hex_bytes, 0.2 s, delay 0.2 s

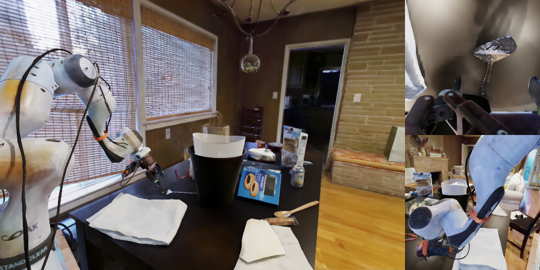R -208 473 992, 61 79 -5, 7 1 100, 80. Camera 538, 0 21 98, 100 -1 0

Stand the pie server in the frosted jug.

8077FF81A8017E8801188
